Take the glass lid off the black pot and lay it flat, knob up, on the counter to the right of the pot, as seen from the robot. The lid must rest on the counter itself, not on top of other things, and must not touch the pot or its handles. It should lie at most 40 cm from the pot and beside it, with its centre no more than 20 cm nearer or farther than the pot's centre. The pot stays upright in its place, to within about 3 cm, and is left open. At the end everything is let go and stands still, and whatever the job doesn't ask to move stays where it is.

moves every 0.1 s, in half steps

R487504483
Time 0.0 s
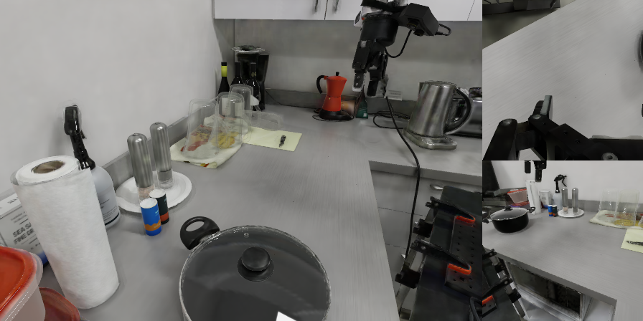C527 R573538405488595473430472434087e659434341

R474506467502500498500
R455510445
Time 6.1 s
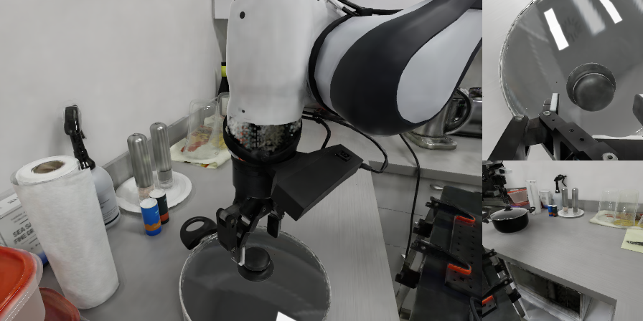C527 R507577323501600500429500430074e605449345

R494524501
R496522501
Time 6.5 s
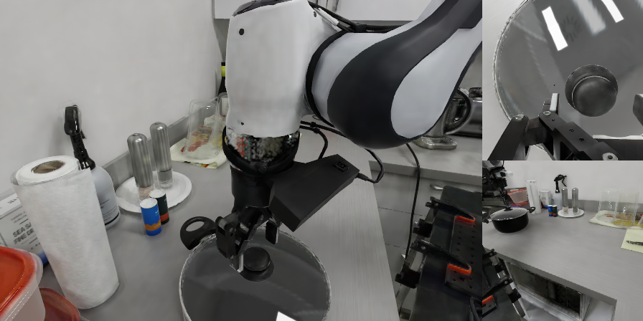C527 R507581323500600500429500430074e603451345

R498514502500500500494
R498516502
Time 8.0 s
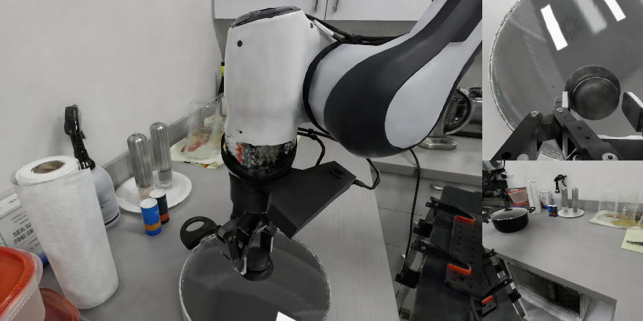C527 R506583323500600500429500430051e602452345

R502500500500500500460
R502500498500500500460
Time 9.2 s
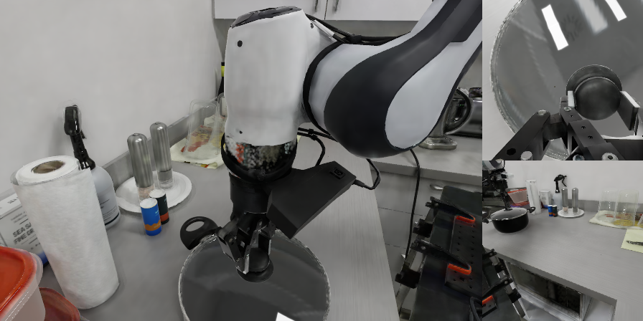C527 R506583323500600500429500430046e602452345

R502430500
R502416502
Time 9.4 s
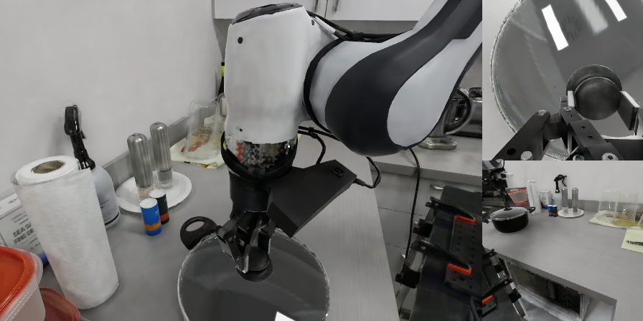C527 R506581323500600500429500430046e603451345

R504406503
R506420501
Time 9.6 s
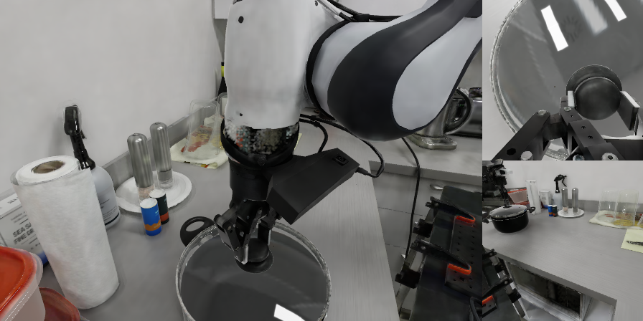C527 R506577323499600501428500431046e605449344

R506440499
R506458499
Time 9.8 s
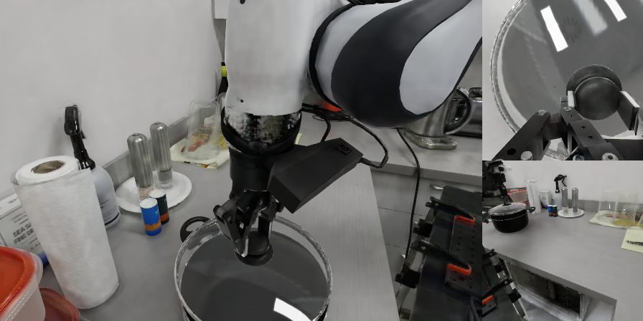C527 R506574323499600501428500431046e606448344

R506470499
R506472499
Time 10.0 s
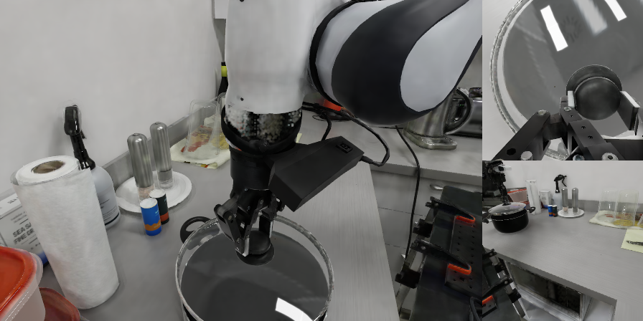C527 R506573323500600501428500431046e607448344

R504474499
R500476500
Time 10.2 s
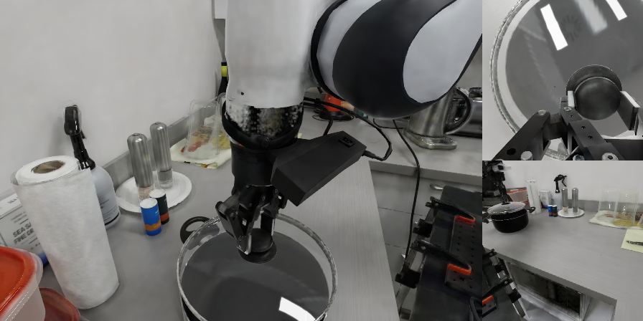C527 R507572323500600500429500430046e608447344

R498484502
R497494504
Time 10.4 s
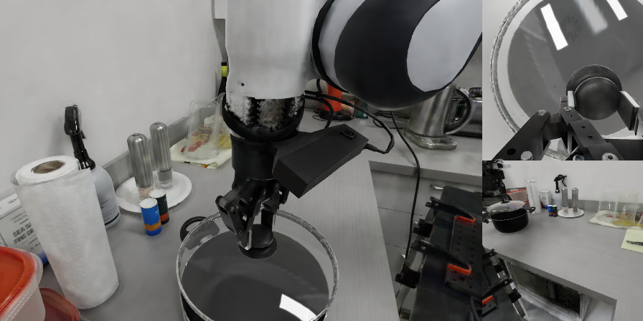C527 R507570323500600500429500430046e609447344

R497502504
R498506502
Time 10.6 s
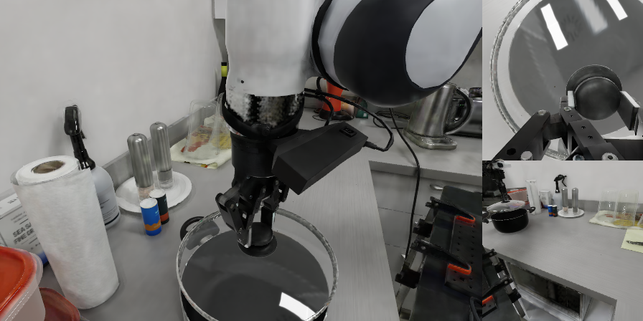C527 R507569323500600500429500430046e609447344

R498506500
R498506498
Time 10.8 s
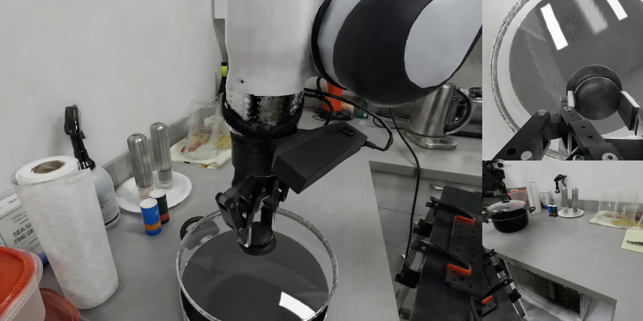C527 R507570323500600500429500430046e609447344

R499506496
R498506498
R498506498
R498504500
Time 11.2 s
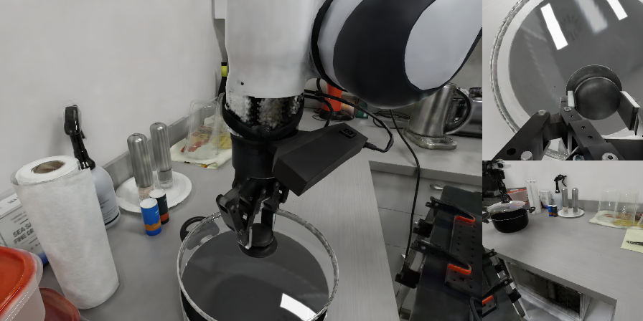C527 R507570323501600500429500430046e609447344

R496502499
R496500499
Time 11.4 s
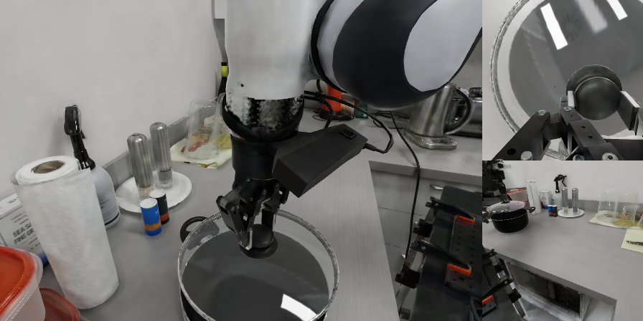C527 R507570323501600500429500430046e608447344

R496500499
R496500499
R501500516
R508500534
R519500562
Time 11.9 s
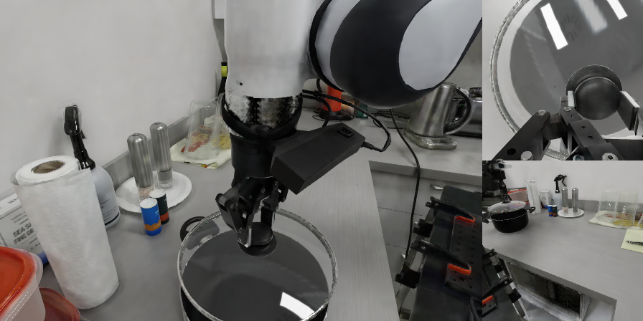C527 R507570325501600500428500430046e608447345

R530500583
R538500592
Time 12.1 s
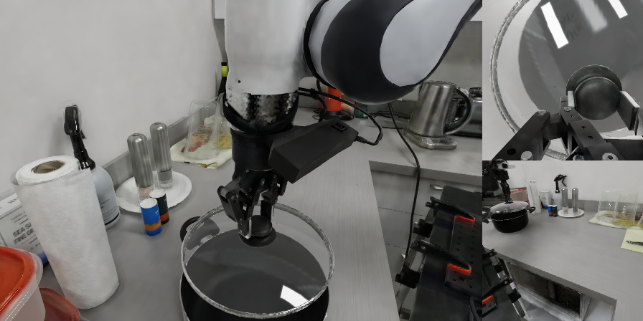C527 R507571331502600499428500430046e609447346

R545496598
R550492596
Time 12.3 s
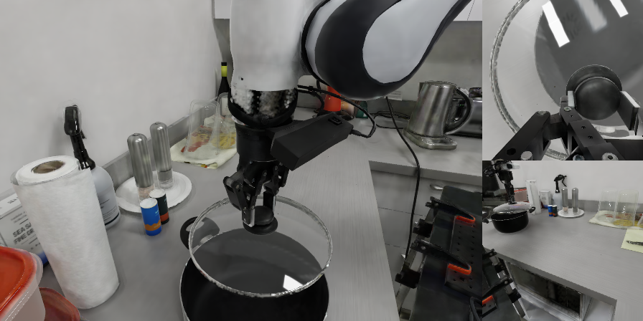C527 R509572338502600499428501430046e610446348

R552490595
R545488567
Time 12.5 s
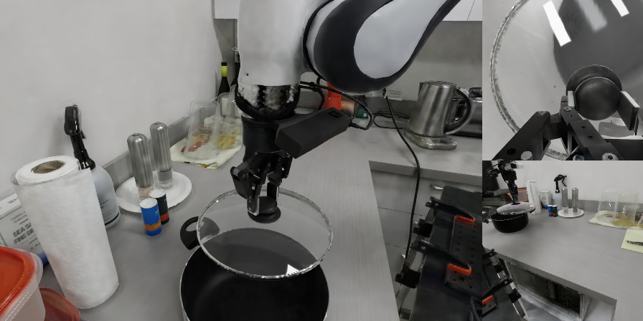C527 R511572345502600499428501430046e612445349

R545488567
R546490571
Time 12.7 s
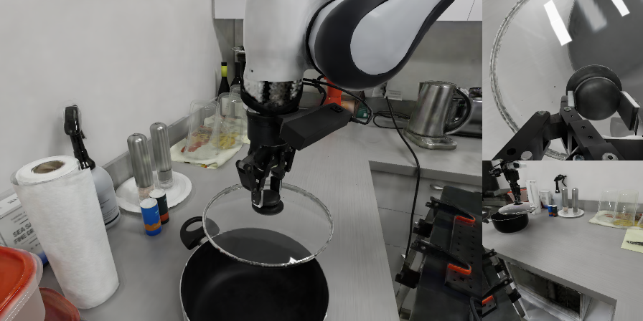C527 R513571350502600499428501430046e614444350

R548490582
R542492569
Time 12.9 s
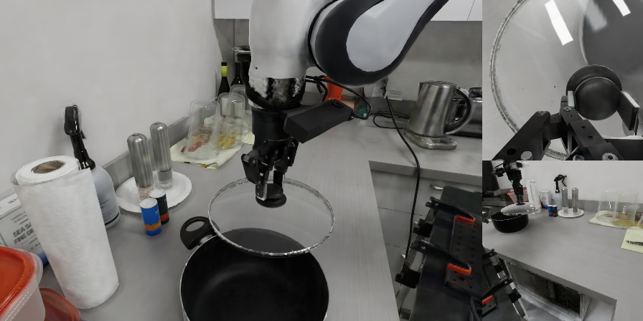C527 R516571356502600499428501430046e615444351

R544492571
R544492573
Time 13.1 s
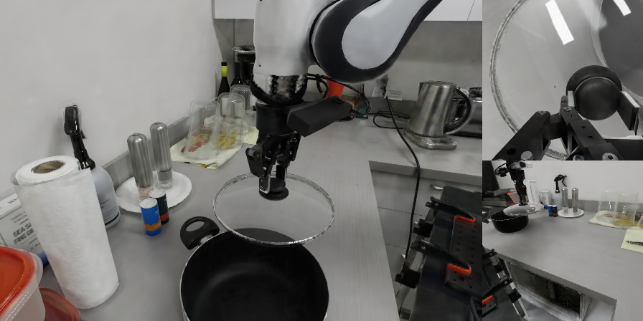C527 R517571361502600499428501430046e616443352

R548492582
R541490566
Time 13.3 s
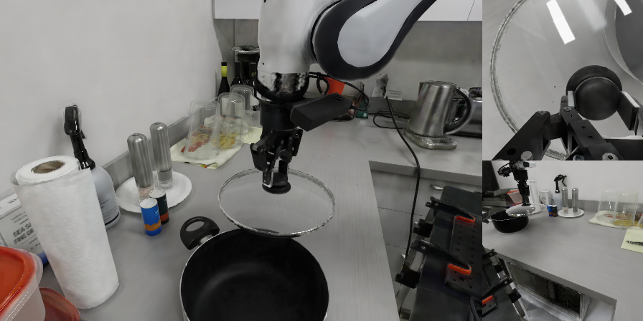C527 R520571367502600499428501430046e618443352

R542492571
R542492573
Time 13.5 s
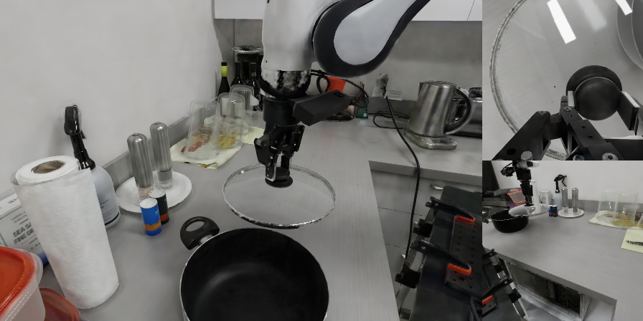C527 R521571372502600499428501430046e618442353

R546494582
R539494564
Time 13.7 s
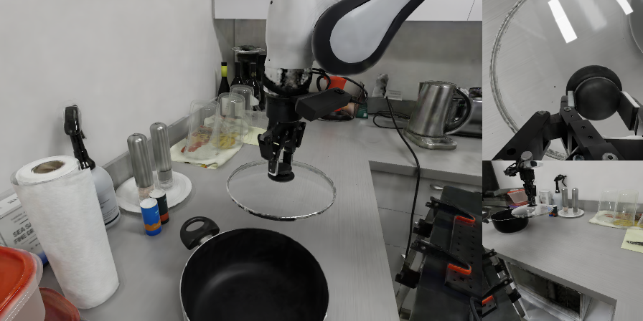C527 R523572378502600499428500430046e619442354

R540510562
R538526560
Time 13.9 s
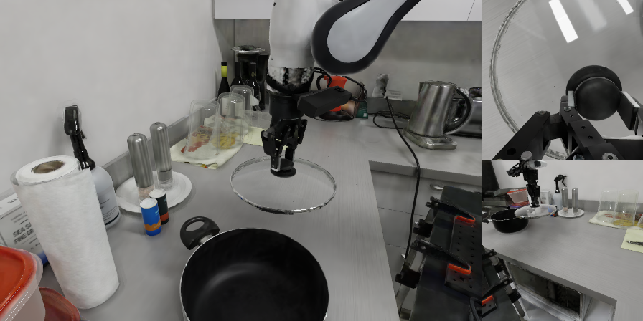C527 R525572383502600499428500430046e620442356

R539540564
R531564550
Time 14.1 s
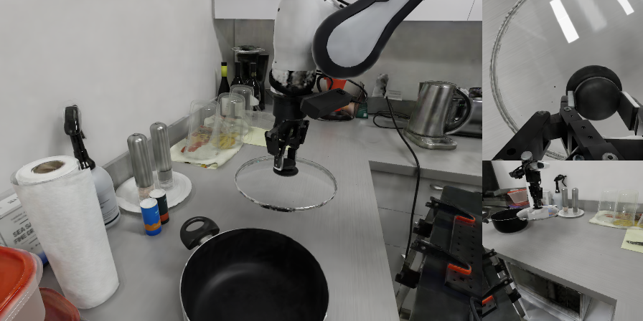C527 R528575387501600499428500430046e619443357

R522584535
R515600519
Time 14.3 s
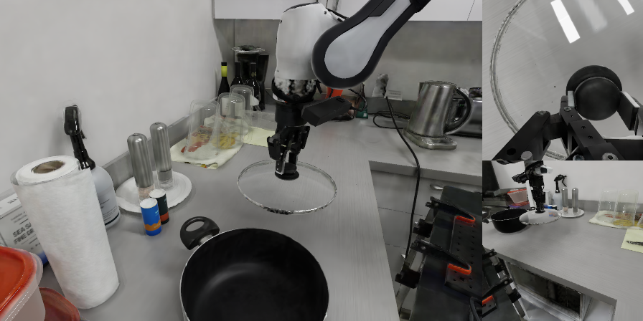C527 R529581390501600498428499431046e617444359

R510578510
R509578508
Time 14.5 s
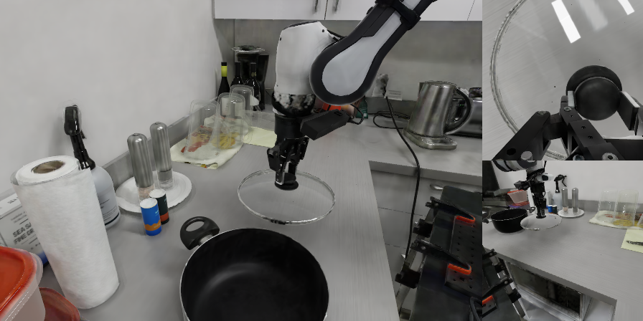C527 R529586390501600498428499431046e614446361

R507572507
R504570509506498503490
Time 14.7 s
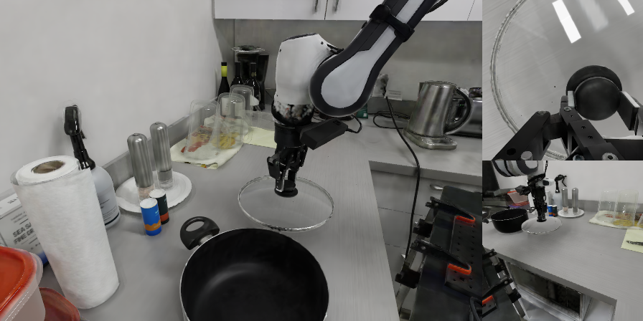C527 R530593390501600497428498430046e611449363

R505552507506498501490
R503548507506500501490
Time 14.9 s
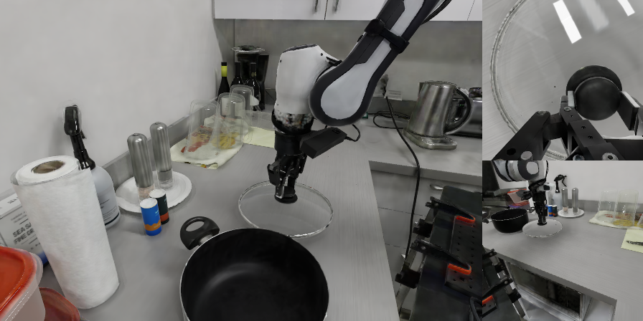C527 R530597390500600497428498430046e609451365

R501540506506500501490
R499536506506500501490
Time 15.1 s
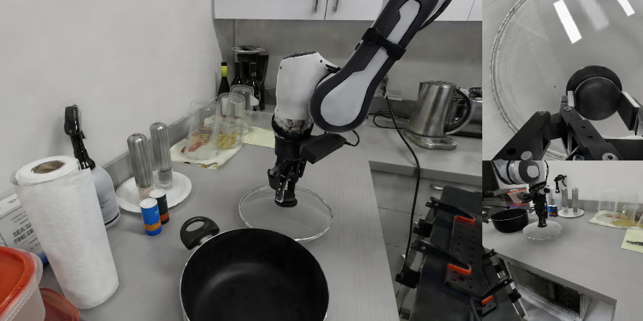C527 R530600390500600497429498430046e607453366

R499532506506500501490
R501526506506500501490
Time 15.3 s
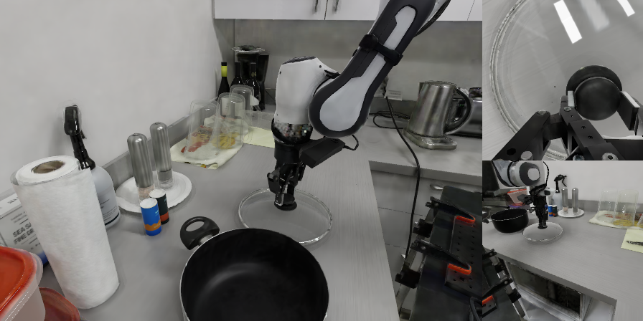C527 R530603390500600497429498430046e606454367

R501522508508500501490
R501520508508500501490
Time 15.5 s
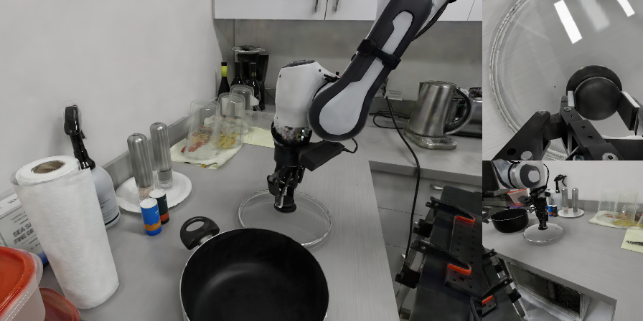C527 R530604390500600497429498430046e605455367

R501520506508500501490
R501518504506500501490
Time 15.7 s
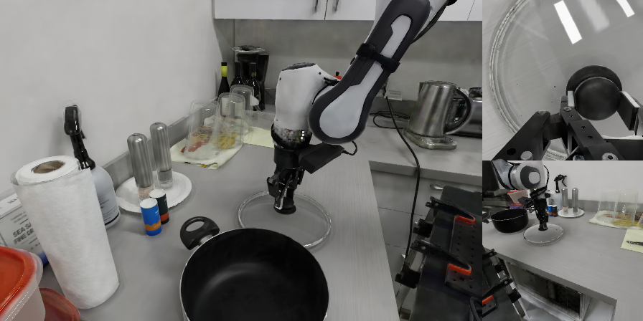C527 R530606390500600497429498430046e604456367

R501516504506502499490
R501512506506502499490
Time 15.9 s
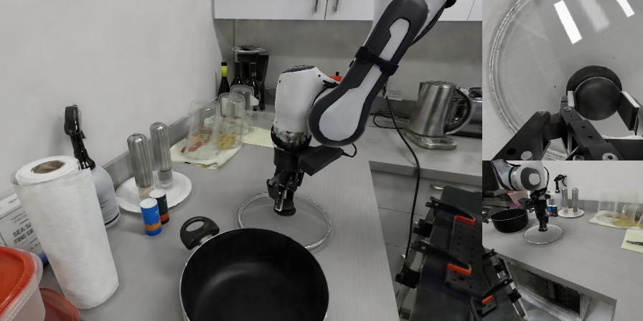C527 R530607390500600497429498430046e604456368

R501508506506500501490
R501504506506500501490
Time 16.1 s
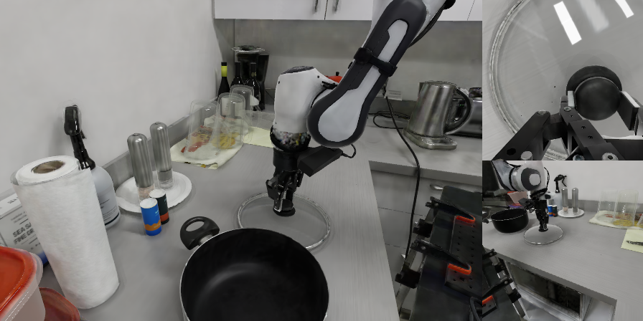C527 R530607390500600497429498430046e603457368

R503504507506500501490
R505504505506500501490
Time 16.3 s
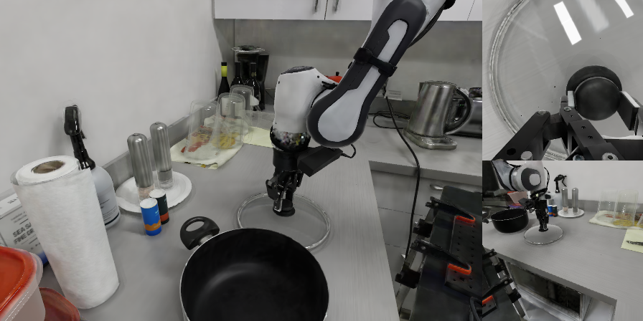C527 R529607390500600497429498430046e603457368

R505504505506500501490
R506504503
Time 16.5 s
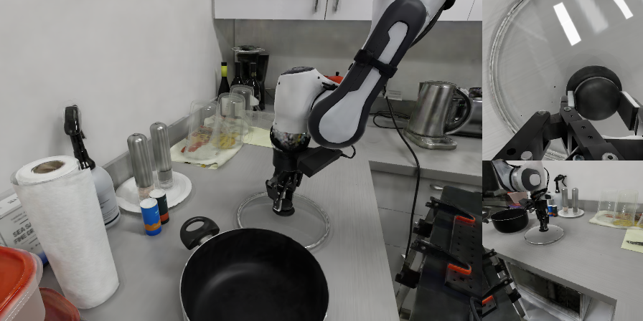C527 R529607391500600499429499430046e603457367

R506502501
R506500499
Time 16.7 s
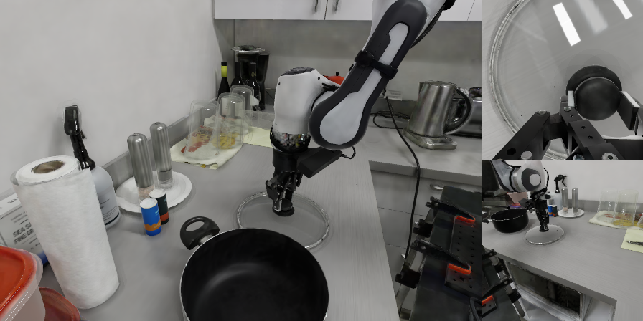C527 R529607391500600500429500430046e603457367

R507500497
R507500497
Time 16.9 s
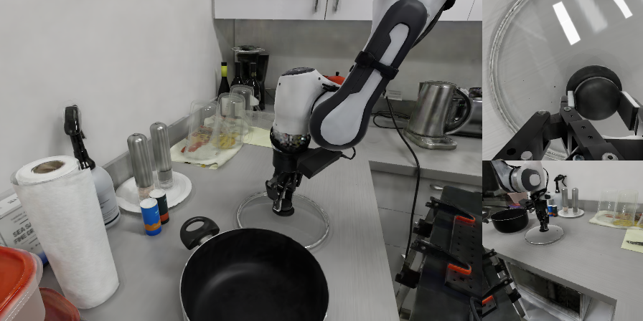C527 R529607391500600500429500430046e603457367

R507500497
R507500497
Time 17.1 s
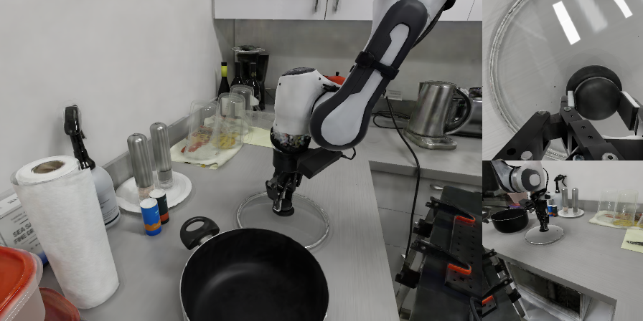C527 R529607391499600500429500430046e603457367

R507500497
R507500497
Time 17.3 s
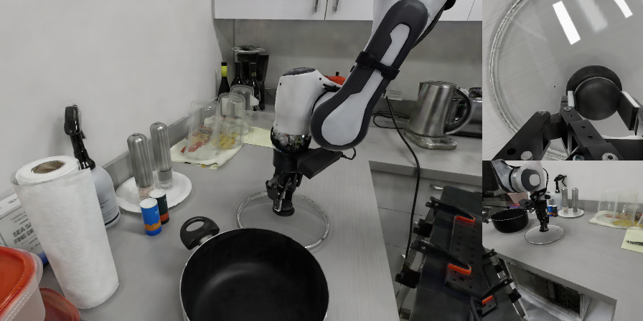C527 R529607391499600500429500430046e603457367

R507500497500500498521
R504500499500500498521
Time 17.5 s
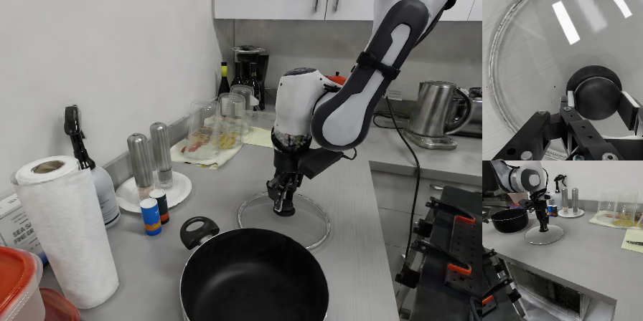C527 R530608391499600500429500430049e603457367

R502500498500500498521
R500498500500500500514
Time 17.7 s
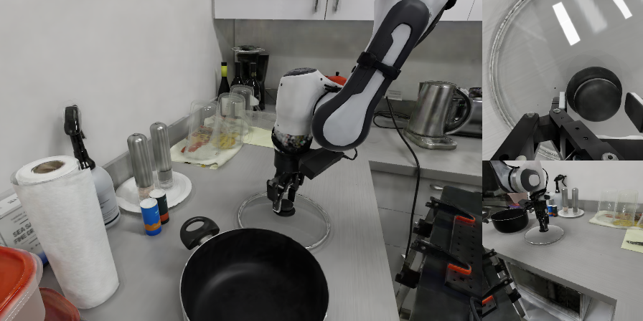C527 R530608391500600500429500430064e603457367

R500498500500500500505
hold
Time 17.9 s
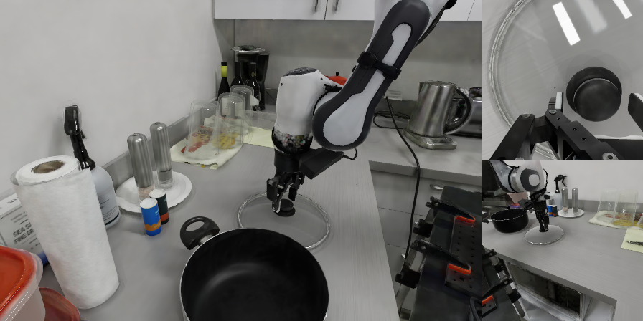C527 R530607391500600500429500430066e603456367

hold
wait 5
R500484500500500498521
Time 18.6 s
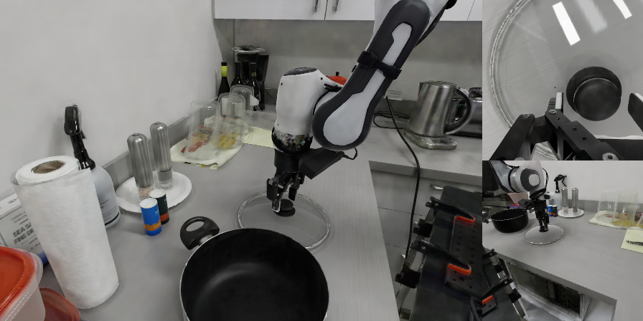C527 R530607391499600500429500430068e603456367

R500466500500500498521
R500426500498500498519
